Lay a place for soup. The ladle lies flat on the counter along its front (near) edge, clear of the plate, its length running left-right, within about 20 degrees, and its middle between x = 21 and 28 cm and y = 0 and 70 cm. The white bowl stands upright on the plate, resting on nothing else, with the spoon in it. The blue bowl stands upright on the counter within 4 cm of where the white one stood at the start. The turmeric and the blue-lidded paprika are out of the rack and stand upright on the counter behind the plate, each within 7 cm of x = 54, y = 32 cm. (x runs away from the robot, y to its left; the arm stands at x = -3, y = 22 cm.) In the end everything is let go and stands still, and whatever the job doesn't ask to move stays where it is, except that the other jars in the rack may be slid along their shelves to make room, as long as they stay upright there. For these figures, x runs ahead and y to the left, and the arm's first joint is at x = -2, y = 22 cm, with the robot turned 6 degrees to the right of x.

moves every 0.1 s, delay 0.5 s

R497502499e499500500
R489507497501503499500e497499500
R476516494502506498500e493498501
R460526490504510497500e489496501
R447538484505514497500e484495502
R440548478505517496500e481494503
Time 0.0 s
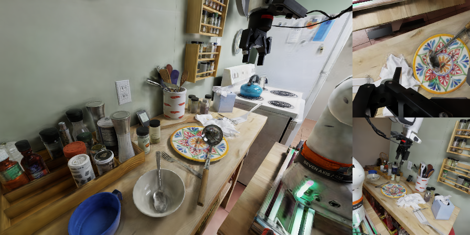C527 R571514389499597477413488453088e639448307

R439557472506521496500e479494503
R441563467506523496500e478494502
R446568463506526496500e477495501
R454571460506527497500e477496500
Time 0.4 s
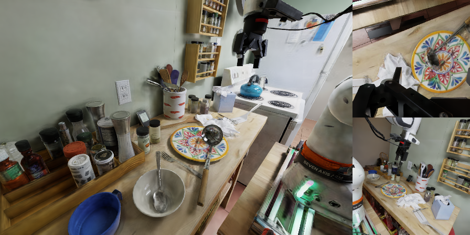C527 R565518388500598479410491457088e637447307

R463572459506529498500e478497500
R473570460507529498500e480498499
R482566463507528499500e482498499
R489559467506527500500e484499498
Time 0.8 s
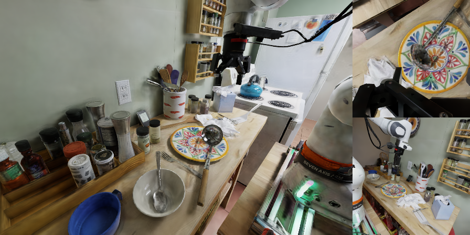C527 R547534379501599486403497474088e631445307

R495551471506524501500e487499498
R499542477505521501500e489500499
R501532483504517501500e491500499
R501522489503513501500e494500500
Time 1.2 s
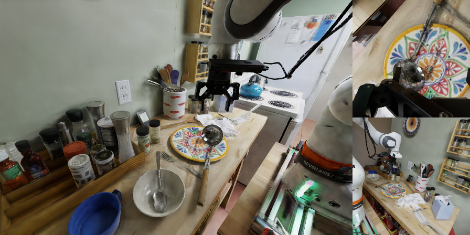C527 R535556366502600492400502500088e625444307

R499512494501509502500e496500500
R498506497500505502500
R497502499500504502500
R497501499
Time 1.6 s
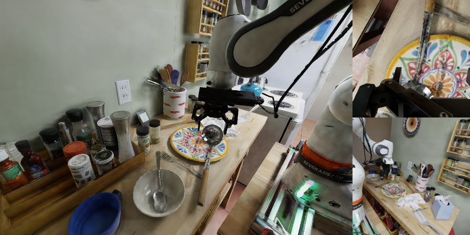C527 R534571358501600498403502522088e621444307

R497501499
R498501499
R498501499
hold
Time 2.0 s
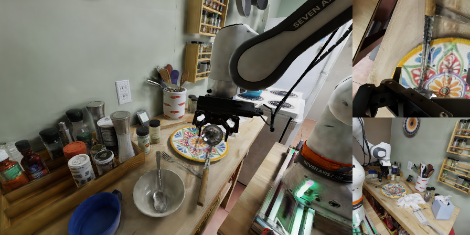C527 R535575356501600500404501529088e620444306

hold
hold
hold
hold
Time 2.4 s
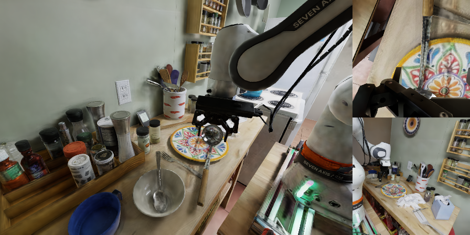C527 R534575356500600500405500531088e620444306

R496507488500499500462
R491513475500499500462
R488519463500499499464
R490516468499500499474
R489516466499500500483
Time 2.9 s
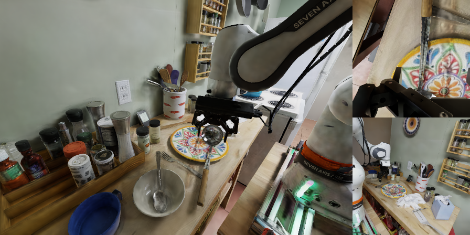C527 R534575355500600500405500532088e620444306

R486516465499500500493
R484519460
R486514467
R488522475
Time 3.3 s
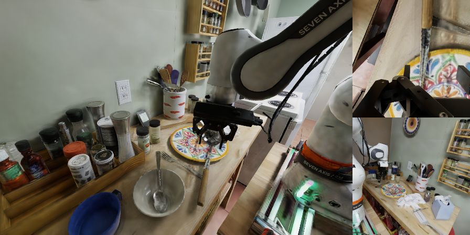C527 R532579349500600501405500531062e618444307

R489530485
R492532492
R495532496497500499500
R497525498496500499500
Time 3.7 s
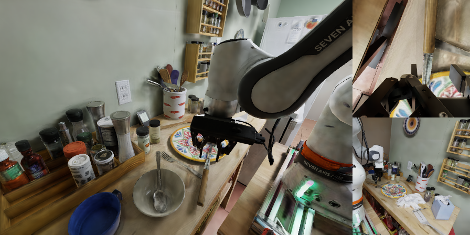C527 R530584340500600502405499531050e614443309

R497519498497499499500
R498511498498499499460
R498506499499499499460
R498502500499499499460
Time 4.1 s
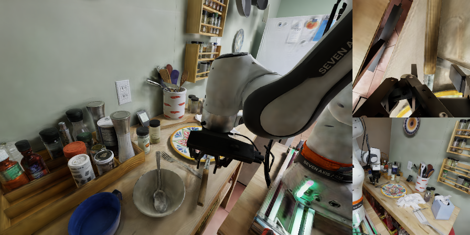C527 R528592335499600503405498532050e605442316

R497500501500499500463
R497499502501498500473
R497499502501498500481
R497499502501499500481
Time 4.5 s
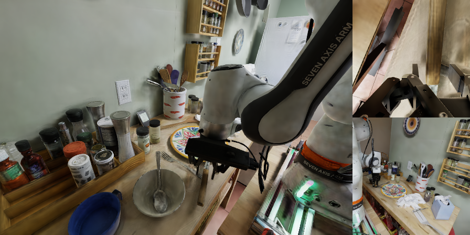C527 R528597334500600500405500532042e599442323

R497499502500500500481
R498499501
hold
hold
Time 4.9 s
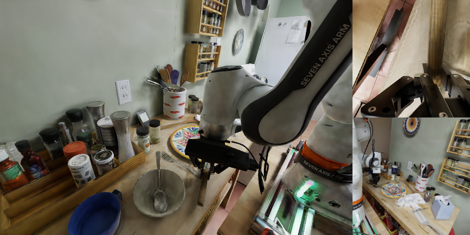C527 R528597334500600500405500532019e598442325

hold
R503493502
R505485504
R512468512
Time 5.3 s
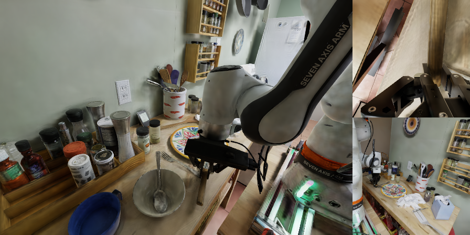C527 R527597335500600500405500532019e598442325

R517451520
R513455517503497501490
R508464511504497502490
R506479503503497502490
R508490499
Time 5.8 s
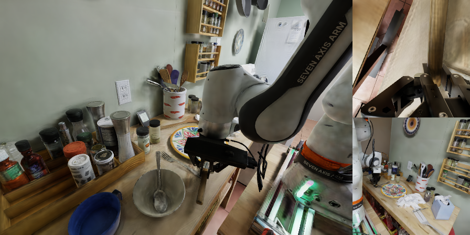C527 R528596335501600498406502533019e601442322

R508495499e515504484
R508497499e512504487
R505496499
R503497500
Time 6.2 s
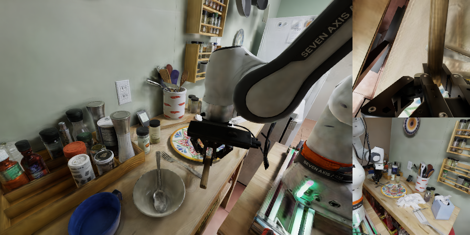C527 R529586340501600500406501533019e610442313

R502498499
R501499499
hold
hold
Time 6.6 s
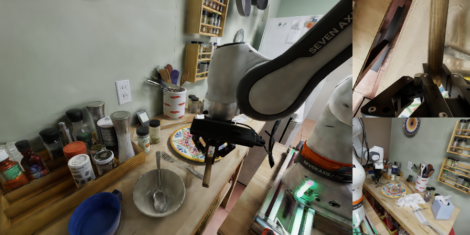C527 R531585340501600499405501532019e614443309

hold
hold
hold
hold
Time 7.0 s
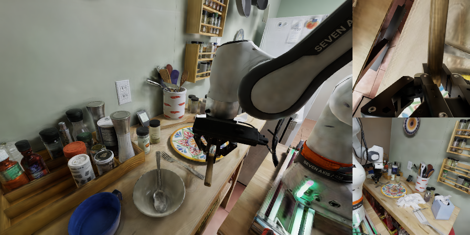C527 R532584340500600500405500531019e616444308

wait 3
R509501511500502500490
R519501522500504500490
R527500531500505500490
R532498539501505500490
R534496541502505500490
R533495540502504500490
R534494539502504500490
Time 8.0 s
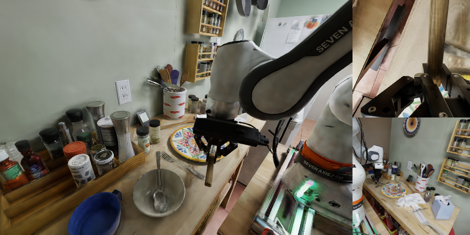C527 R533584340500600500405500532019e616444307

R535494539502505500490
R534494539502505500490
R535495540502505500490e494522454
R536495540502504500490e479533436
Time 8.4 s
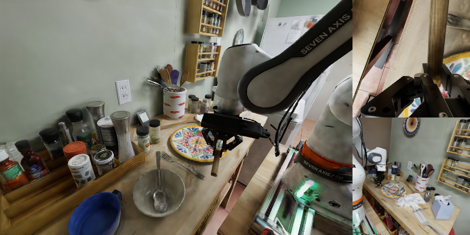C527 R542585351501600500407501538019e619444306

R536495541503504499490
R537493544505504499490
R537493544505504499490e458542446
R536493542505504499490
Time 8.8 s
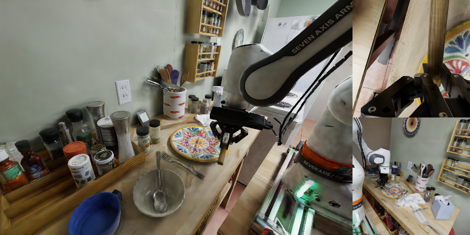C527 R550585360501600500409501542019e620446302

R537494542504504498490
R536495541504505498490
R534497538502505499490
R532506536502504499490
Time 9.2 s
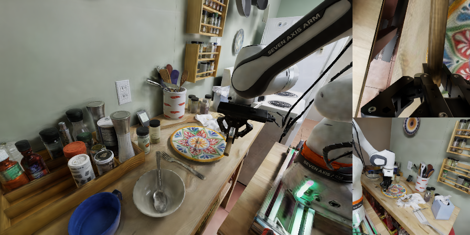C527 R560585370501600499412501547019e611454289

R531514536502504499490
R524517530
R517529522
R509538517
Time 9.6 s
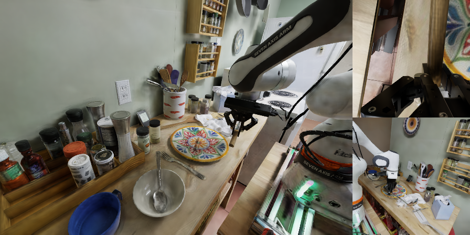C527 R570584382502600502414501552019e599460283

R501538511e486467589
R494534506498500503490e493472584
R490525503498500504490
R490517503499500504490
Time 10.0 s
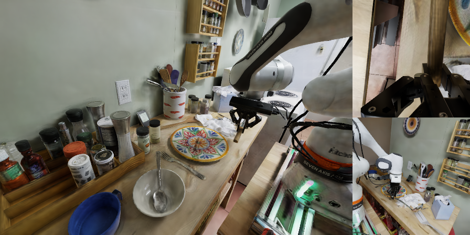C527 R580586391504600504417501555019e590457291

R491509504500499503519
R493504505501499502519e502495519
R494501506501499502519
R495500506501499501511
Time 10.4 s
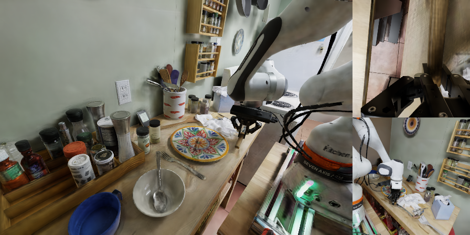C527 R584596394506600504417503556019e585450309

R496500505
R497500505
R497500504
R498501503
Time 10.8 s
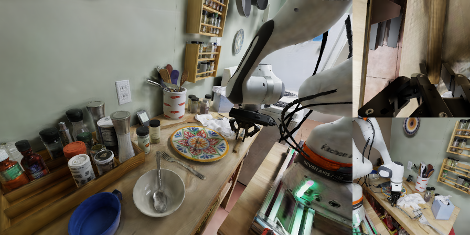C527 R583599393504600502417502556032e585447318

R498501502
hold
hold
hold
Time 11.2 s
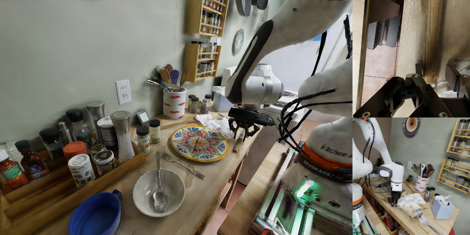C527 R582599394504600503417502555039e585447319

R501485499
R501469500
R501446500501500499526
R502426501503499498526
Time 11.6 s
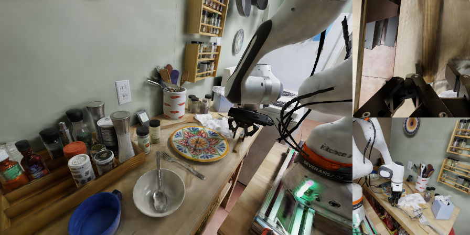C527 R581599395503600503417501555039e586447320

R504412501504499497523
R504430500505500496514
R505429497505501496505
R506453493503502496500
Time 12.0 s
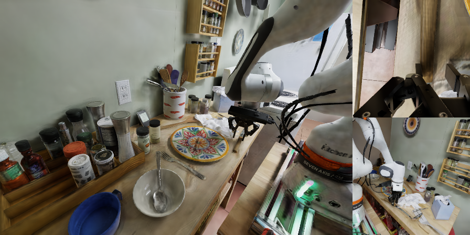C527 R581597394501600500417500556040e586448315

R505468493502503498500
R504483492501503498500
R503492491499503498500
R503495491499503498500
